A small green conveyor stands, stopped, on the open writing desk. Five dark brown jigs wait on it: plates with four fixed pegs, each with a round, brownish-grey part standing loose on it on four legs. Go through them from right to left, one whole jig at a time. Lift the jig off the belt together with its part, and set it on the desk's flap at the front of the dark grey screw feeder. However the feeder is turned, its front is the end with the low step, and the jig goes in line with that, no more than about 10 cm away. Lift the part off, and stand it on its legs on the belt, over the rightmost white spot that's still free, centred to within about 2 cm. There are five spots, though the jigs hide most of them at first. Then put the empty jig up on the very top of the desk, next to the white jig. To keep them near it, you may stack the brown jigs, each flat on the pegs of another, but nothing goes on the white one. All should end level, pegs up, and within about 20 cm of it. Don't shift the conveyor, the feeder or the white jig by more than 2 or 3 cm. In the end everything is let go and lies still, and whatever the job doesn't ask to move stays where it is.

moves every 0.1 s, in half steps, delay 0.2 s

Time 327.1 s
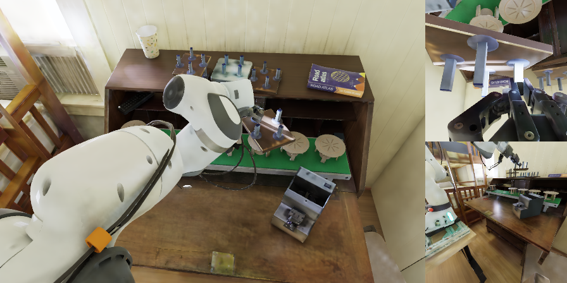C551 R527648399559564549434503575014e451576264

R515468626507468501490
R516470628509468502490
R516470628509470502490
R518472629510470500490
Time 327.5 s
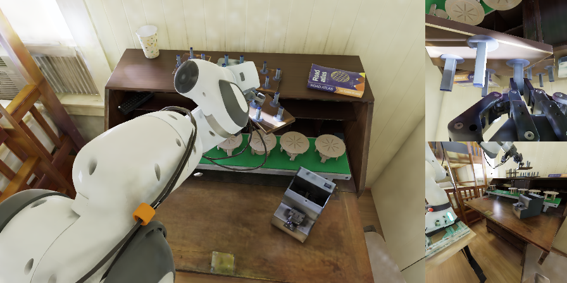C551 R527646413552565556425503566014e459579271

R521472629510472500490
R522474630510472500490
R525476630510474500490
R527478626509476502490
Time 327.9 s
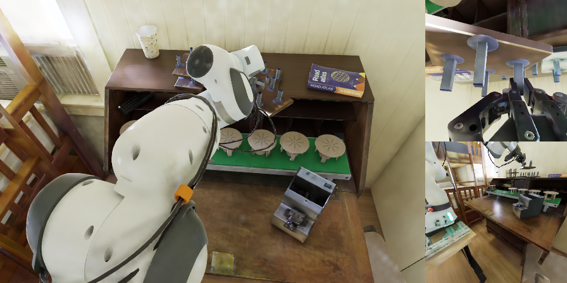C551 R527645428543566562417503555014e467584280

R529482625507476501490
R530482626507478501490
R530484626509478502490
R533488626509478502490
